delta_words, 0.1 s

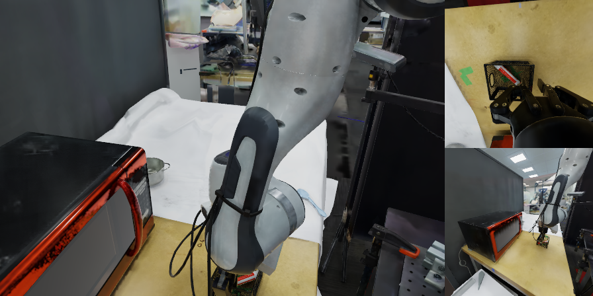R 16 628 506, 0 100 0, -35 0 -94, 39. Camera 676, 0 47 88, 100 0 0

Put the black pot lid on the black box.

R right 1 up 21 near 1 open 1
